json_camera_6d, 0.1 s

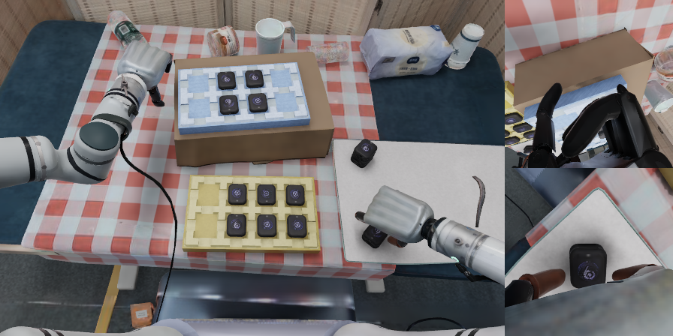R 264 125 718, -3 50 87, -73 -61 32, 47, tips -5 88 130, -13 126 157, -17 76 90, -33 82 79, -47 83 64. L -199 -182 772, 39 27 88, 10 -96 25, 74, tips 30 82 134, 44 144 144, 33 86 79, 49 84 69, 60 88 52. Camera 723, 2 -50 -87
{"right": {"position": [0.264, 0.125, 0.718], "rotation": [-0.687, 0.623, -0.376, -0.727, -0.606, 0.324], "gripper": 0.047, "thumb": [-0.005, 0.088, 0.130], "index": [-0.013, 0.126, 0.157], "middle": [-0.017, 0.076, 0.090], "ring": [-0.033, 0.082, 0.079], "little": [-0.047, 0.083, 0.064]}, "left": {"position": [-0.199, -0.182, 0.772], "rotation": [-0.916, 0.011, 0.401, 0.097, -0.964, 0.248], "gripper": 0.074, "thumb": [0.030, 0.082, 0.134], "index": [0.044, 0.144, 0.144], "middle": [0.033, 0.086, 0.079], "ring": [0.049, 0.084, 0.069], "little": [0.060, 0.088, 0.052]}}

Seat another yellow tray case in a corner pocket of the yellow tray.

{"right": {"position": [0.264, 0.130, 0.724], "rotation": [-0.685, 0.624, -0.376, -0.728, -0.604, 0.324], "gripper": 0.054, "thumb": [-0.005, 0.088, 0.130], "index": [-0.013, 0.126, 0.157], "middle": [-0.017, 0.076, 0.090], "ring": [-0.033, 0.082, 0.079], "little": [-0.047, 0.083, 0.064]}, "left": {"position": [-0.199, -0.182, 0.771], "rotation": [-0.916, 0.010, 0.402, 0.098, -0.964, 0.247], "gripper": 0.074, "thumb": [0.030, 0.082, 0.134], "index": [0.044, 0.145, 0.144], "middle": [0.033, 0.086, 0.079], "ring": [0.049, 0.084, 0.069], "little": [0.060, 0.088, 0.052]}}
